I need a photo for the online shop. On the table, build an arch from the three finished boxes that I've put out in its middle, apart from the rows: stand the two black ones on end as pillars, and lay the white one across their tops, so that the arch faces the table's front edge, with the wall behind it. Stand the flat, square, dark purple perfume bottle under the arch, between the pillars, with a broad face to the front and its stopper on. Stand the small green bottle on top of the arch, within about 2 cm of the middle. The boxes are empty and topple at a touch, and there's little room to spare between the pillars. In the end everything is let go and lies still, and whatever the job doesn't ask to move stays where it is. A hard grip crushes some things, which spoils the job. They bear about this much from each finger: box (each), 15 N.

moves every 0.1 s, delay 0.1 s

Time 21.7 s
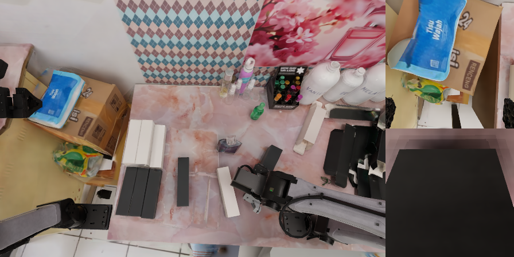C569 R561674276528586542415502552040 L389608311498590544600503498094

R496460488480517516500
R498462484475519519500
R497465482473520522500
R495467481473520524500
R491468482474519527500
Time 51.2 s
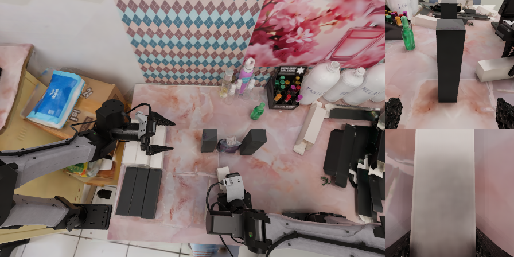C569 R530678260491585551598500518041 L484645299597525498497503400083

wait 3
R500494499
R500489498
R500477495500499500500
R500465493500497501500
R500447492501491501500
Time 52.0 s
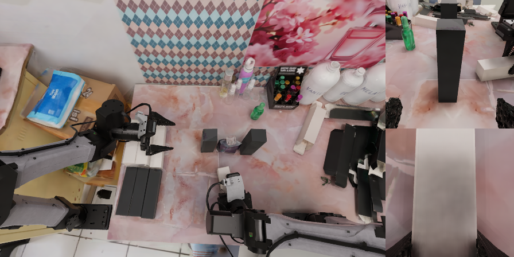C569 R530675259491585551598500518040 L484645299597525498497503400083

R501436490501485501500
R504432492501476499500
R506433496502470497500
R508439503502466495500
R507443509503464495500
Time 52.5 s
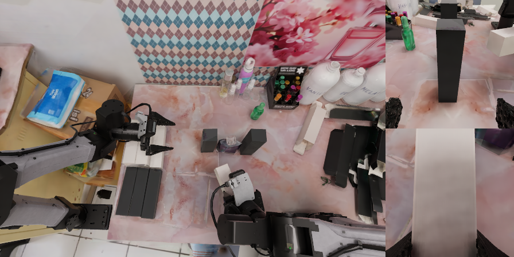C569 R529653258475584549592505539039 L484645299597525498497503400083

R505449515503462495500
R503453515503460496500
R499456517502459497500
R497458518502458499500
R496461521502458500500
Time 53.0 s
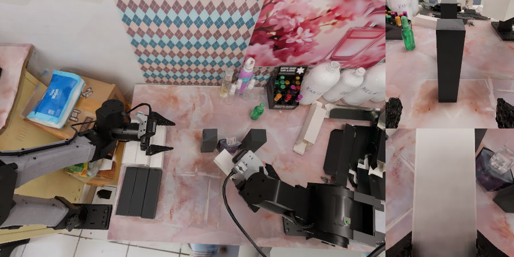C569 R532636269462584539571499570039 L484645299597525498497503400083

R495465522502457501500
R493473526502456501500
R491481529501456501500
R491492533500458501500
R491498534500459502500
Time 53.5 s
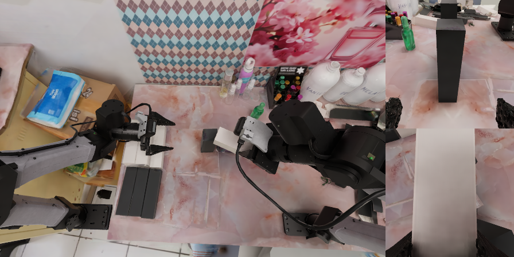C569 R533626287452585523538497592039 L484645299597525498497503400083

R491507527501465504500
R491513519501471504500
R491511505501478505500
R489506500502485506500
R489499497501490506500
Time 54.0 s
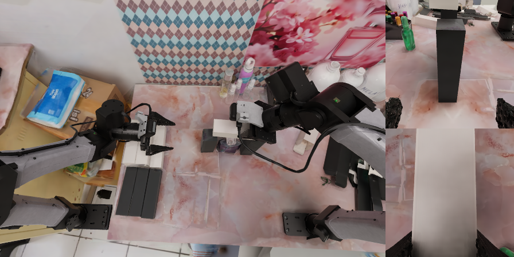C569 R533632300449586507508496600039 L484645299597525498497503400083

R490498497501494506500
R491498497500496505500
R492499498499497505500
R492498497499497505500
R492498497499497505500
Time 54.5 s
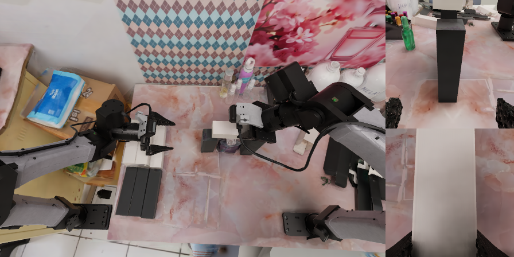C569 R532632299448585506503495600039 L484645299597525498497503400083

R494499498499498504500
R496499499
R497499499
hold
hold
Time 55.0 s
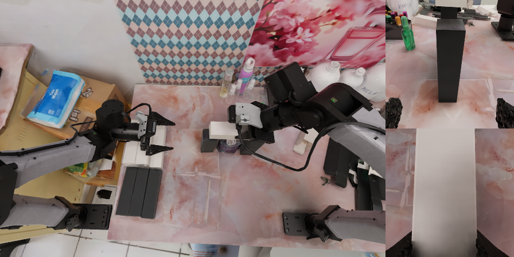C569 R530632299444583504501496600039 L484645299597525498497503400083

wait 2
R502500500500502499500
R503501500500503499500
R504500499500504499500
R505499500500506500500
R505496500501506500500
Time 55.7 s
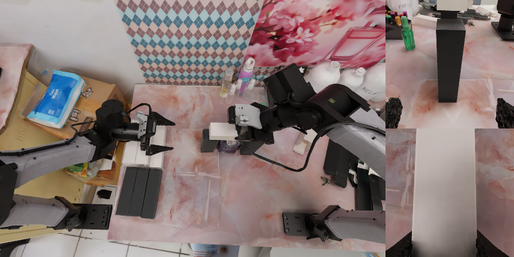C569 R530633298445583503501497600039 L484645299597525498497503400083

R504493501502505500500
R504490502503504500500
R503489502503504501500
R503489502503503500500
R503491502503503500500
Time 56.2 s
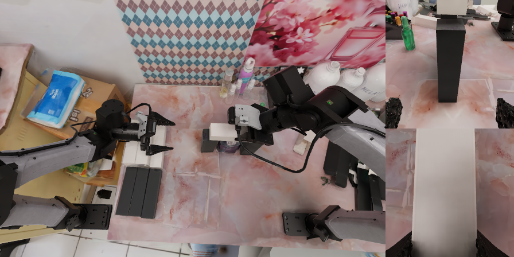C569 R531634298445583504504498600039 L484645299597525498497503400083

R503495502
R502497502
hold
hold
hold
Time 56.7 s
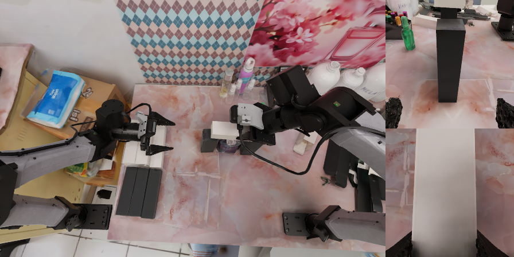C569 R532632299445583507506496600039 L484645299597525498497503400083

hold
R499501501
R499504501499500499500
R498507501498500499500
R498509502497500499500
R498511502497500498500
R497513502496499498500
R497514503496499498500
R497516503496499497500
R497515502496499498500
R497514502496499498500
R498512502496499498500
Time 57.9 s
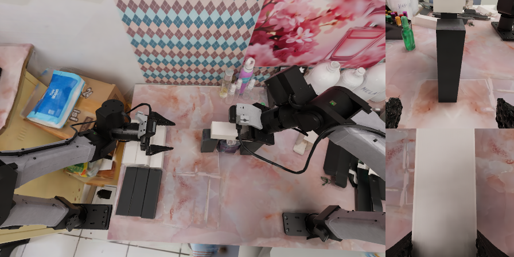C569 R532634299446584506506497600039 L484645299597526498497503400083

R498512502497499498500
R498511502497499498500
R498510502497499498500
R498509501
R499505501
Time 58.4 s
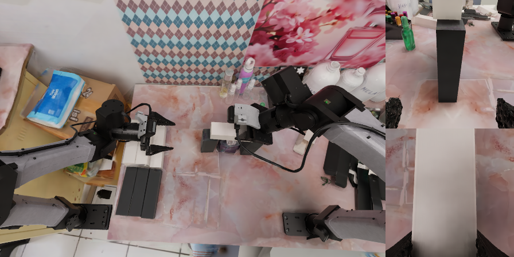C569 R531637299448585503506500600039 L484645299597526498497503400083

R499500500
hold
hold
hold
R500500498
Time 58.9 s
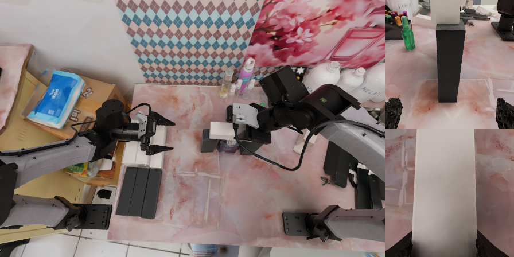C569 R531637300448585503506500600039 L484645299597526498497503400083

R500500498500500500540
R501500498500500500540
R504495498499500500526
R508490498499500500506
R516475497
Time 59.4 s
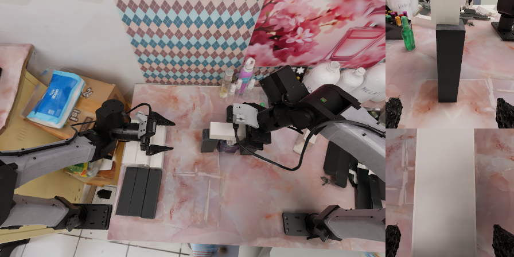C569 R531636300448585503506500600083 L484645299597526498497503400083

R524464496
R528459494499501501500
R529461490499502502500
R538472488498507504500
R547479489499512506500
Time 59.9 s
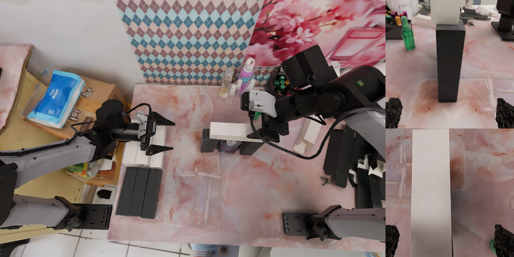C569 R540625303448585507510499599083 L484645299597526498497503400083

R557490495501521510500
R561504498501527512500
R554519507503532514500
R544523520507535516500
R528528530511536516500
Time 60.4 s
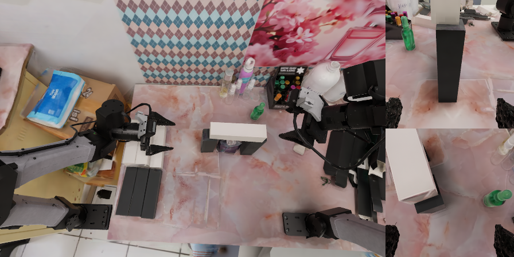C569 R565626302446581524543501590083 L484645299597526498497503400083

R518529539514536515500
R505529545516534513500
R501528551518534511500
R495523551518530509500
R492518549518527507500
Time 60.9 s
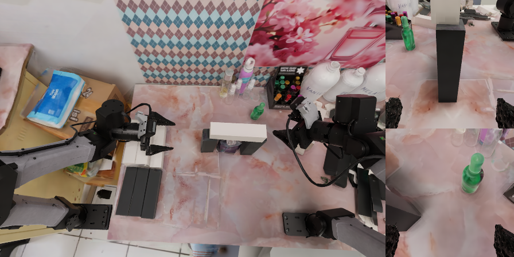C569 R571646310452573548574504567083 L484645299597526498497503400083

R494508544516521506500
R497504535513516505500
R501496525511511504500
R502493516509508503500
R501495509507505502500
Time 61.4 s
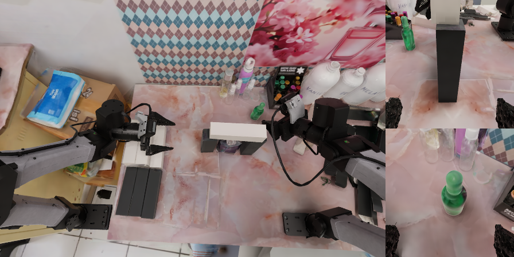C569 R569652321459566563584501554083 L484645299597526498497503400083

R501498506505504502500
R501499504504504501500
R501500503503504501500
R501500502503503501500
R500497503503502501500
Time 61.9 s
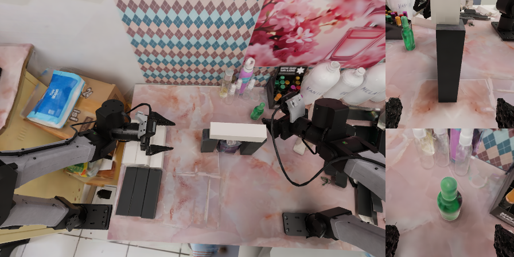C569 R569652322460564566586501551083 L484645299597526498497503400083

R500496503
R500495502
R500497500
hold
hold
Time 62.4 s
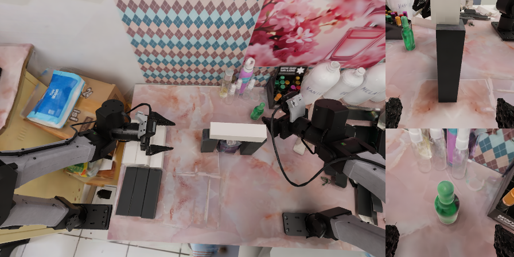C569 R569652323461562568587500550083 L484645299597526498497503400083

hold
R498503502500499500495
R496507505500499500495
R492516510500499500495
R488526515499500500495
R487533518499500500495
R488532520500501500495
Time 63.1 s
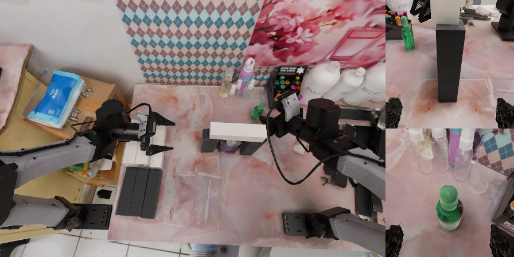C569 R566656325460562567586500551075 L484645299597526498497503400083

R490526521501501500495
R491522521502501501495
R492516518502501501495
R493511517503501501495
R496506515503500501495
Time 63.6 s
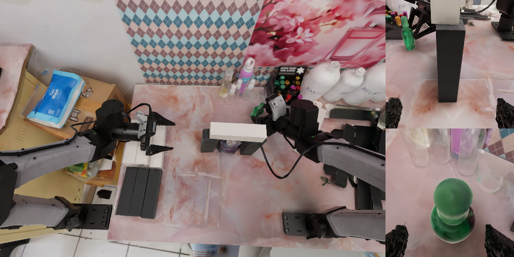C569 R563668330460564566586501551067 L484645299597526498497503400083

R499503515503500501495
R500501512502500500495
R500500510501500500495
R499499509501500500495
R500499509501500500495
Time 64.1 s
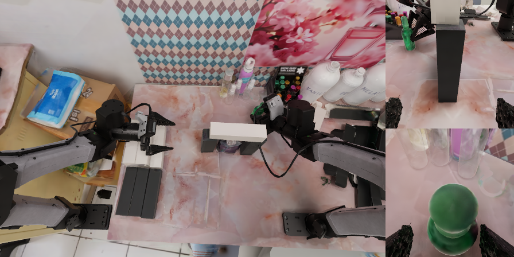C569 R562669332460562567586500551058 L484645299597526498497503400083

R500499509501500500495
R501499509501500500495
R500499508501500500495
R499497506501500500495
R500498503501500500495
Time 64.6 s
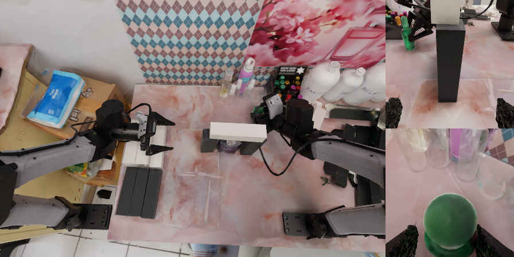C569 R562669333460562567586500551050 L484645299597526498497503400083

R500499501500500500495
R501501500500500500495
R501501500500500500495
R501501500500500500495
R501501500500500500495
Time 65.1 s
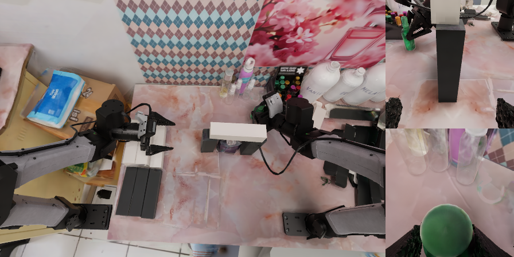C569 R562669334460562568586500551041 L484645299597526498497503400083

R501501499499500500495
R500501499499500500495
R500501499499500500495
R500501499499500500495
R500501499499500500495
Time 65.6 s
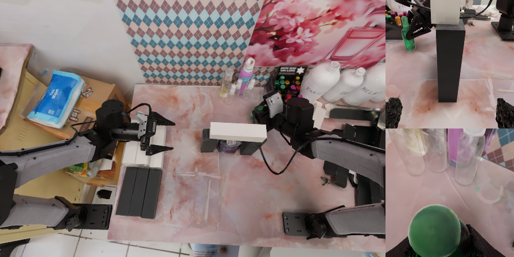C569 R562669334460561568586500550036 L484645299597526498497503400083

R500495499499500500495
R500489499499500500508
R501475499500499500500
R501461498501498500500
R504440488502493500500
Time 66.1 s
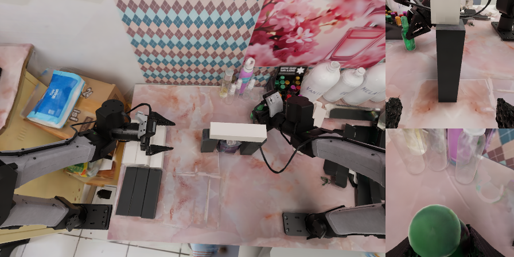C569 R562668334461564567586501550036 L484645299597526498497503400083

R506426480503488500500
R508424465502480501500
R507432453500474500500
R502443442497469499500
R496449435496465499500
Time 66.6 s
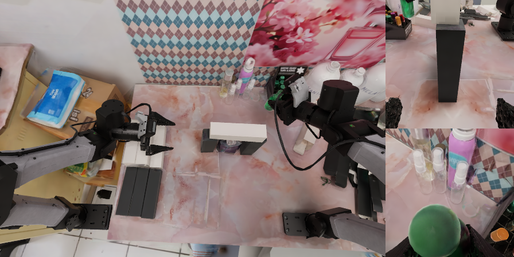C569 R568637328451559564577496563036 L484645299597526498497503400083

R488449432496462500500
R484449429496461501500
R473450427496460501500
R466452426496460502500
R453461432495463503500
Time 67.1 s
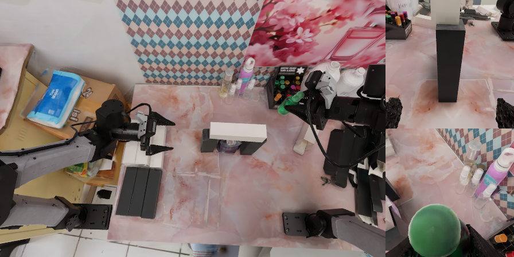C569 R566617314434560544550493586036 L484645299597526498497503400083

R443472439494465503500
R433490453492469502500
R432499467493473502500
R440507481495480502500
R450511491496486502500
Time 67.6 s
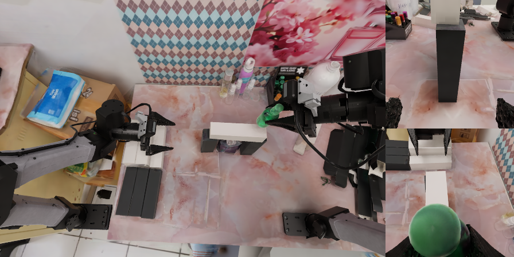C569 R540609299422562511509494599036 L484645299597526498497503400083

R468509498499493503500
R480507500501497503500
R490502499501499503500
R494503495
R496504493
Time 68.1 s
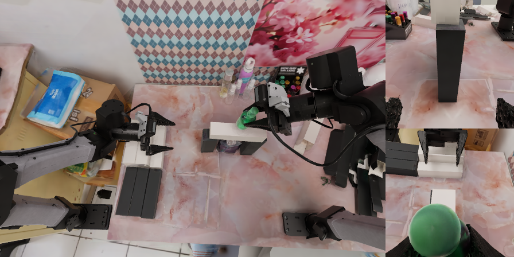C569 R532612301420560507504493600036 L484645299597526498497503400083

R497505492497499501500
R497505491497499500500
R497505490496499500500
R498503491497499500500
R499500494
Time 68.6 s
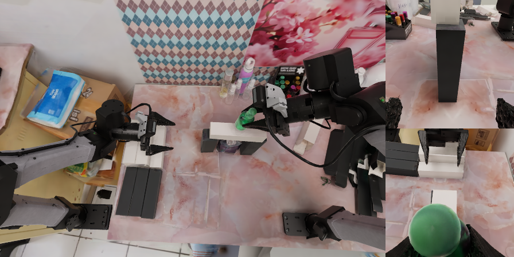C569 R531613300420560506503494600036 L484645299597526498497503400083

R500499496
R500497496
R500497496
R500497497
R501496497
R501497498
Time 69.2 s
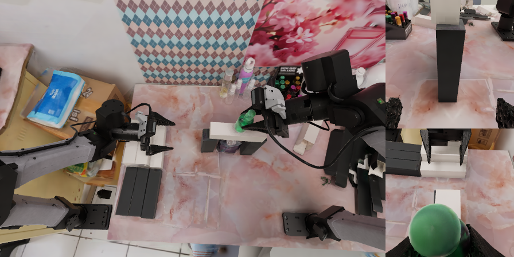C569 R531613299421560506503495600036 L484645299597526498497503400083

R500498498
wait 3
R500502500
R499505501498499500500
R498508502
R498510503497499499500
R498512504496499499500
R497513505496499498500
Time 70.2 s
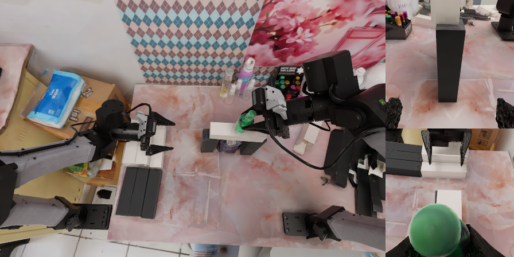C569 R531613299420560505503495600036 L484645299597526498497503400083

R497514506496500498500
R497515506495500498500
R497515506496500498500
R497515506496500498500
R497514506496500498500
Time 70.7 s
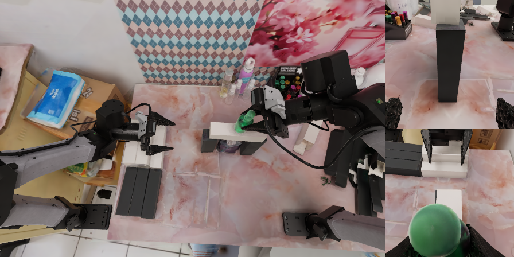C569 R531614299421560505503496600036 L484645299597526498497503400083

R497514506496500498500
R498513506496500498500
R498512505496500498500
R498512505496500498500
R498509504497500499500
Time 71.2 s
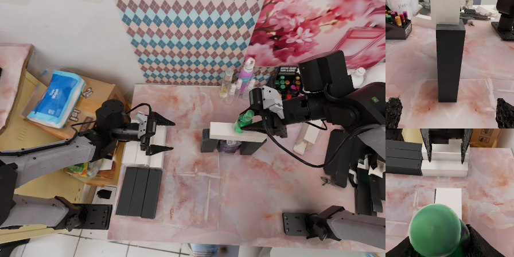C569 R530616300421561504503498600036 L484645299597526498497503400083

R499504502
hold
hold
R500500501500500500540
R500500501500500500540
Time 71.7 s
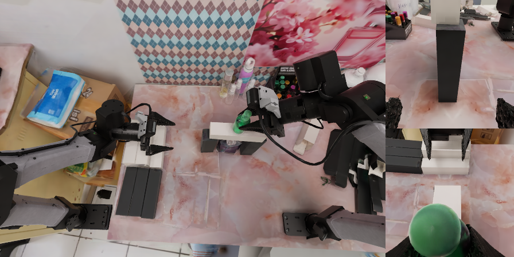C569 R530617300422562502503500600044 L484645299597526498497503400083

R501500501500500500537
R501500501500500500516
R505499500500500500509
R509498499
R518495496
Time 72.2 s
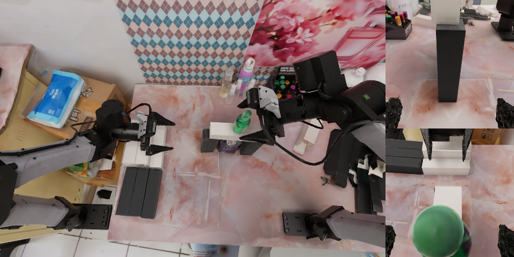C569 R530617300421562502503500600090 L484645299597526498497503400083

R528492493
R540487489
R547480485
R551474483503497500500
R552470483504496501500
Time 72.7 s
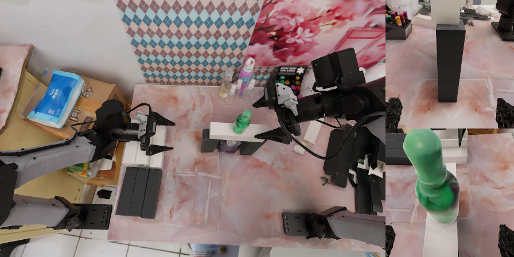C569 R542617301422563503506504600090 L484645299597526498497503400083

R544474483503495501500
R536480484501494500500
R523488486499494500500
R515494489498495500500
R508497489497496500500
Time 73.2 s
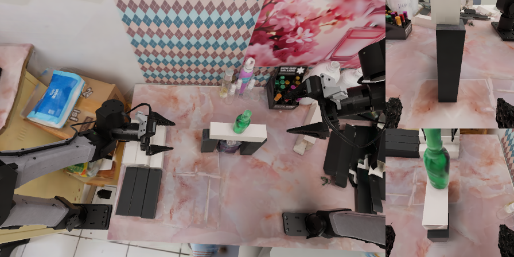C569 R558609302422562506506498600090 L484645299597526498497503400083

R504496489498497500500
R502495491
R502496492
R502496493
R502496493
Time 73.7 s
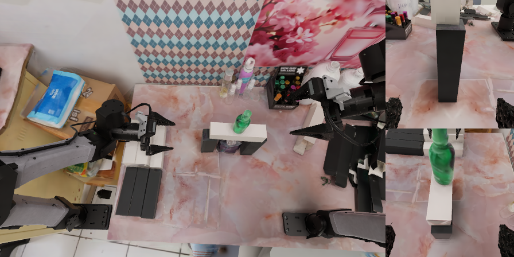C569 R559609301422562503503498600090 L484645299597526498497503400083

R502496495
R501497496
R501498497
hold
hold
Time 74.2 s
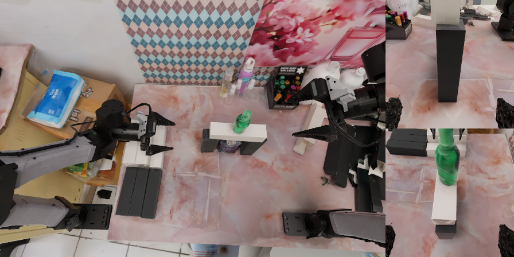C569 R559608299422562502502500600090 L484645299597526498497503400083

hold
hold
hold
hold
hold
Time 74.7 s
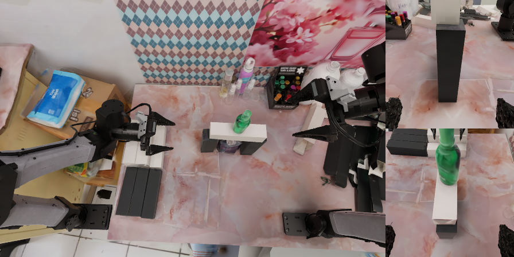C569 R559608299422562502502500600090 L484645299597526498497503400083

hold
hold
hold
hold
hold
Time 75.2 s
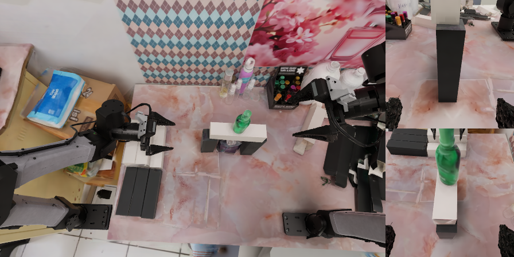C569 R559608299422562502502500600090 L484645299597526498497503400083

hold
hold
hold
hold
hold
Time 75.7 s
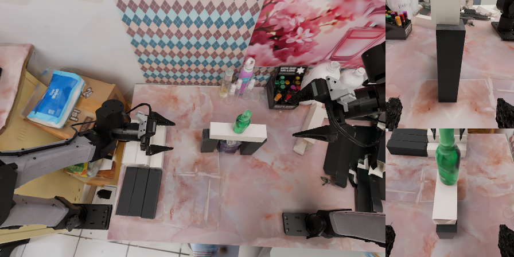C569 R559608299422562502502500600090 L484645299597526498497503400083

done
